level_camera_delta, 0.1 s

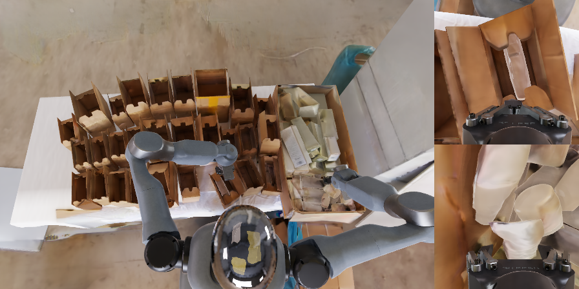R 610 1317 373, 27 92 29, -92 34 -20, 76. L 39 1321 389, 0 100 0, -98 0 -18, 0. Camera 1440, 0 92 39, 100 0 0

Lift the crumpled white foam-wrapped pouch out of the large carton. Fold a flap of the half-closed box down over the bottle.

R500502496499500500499 L501504500500500500500
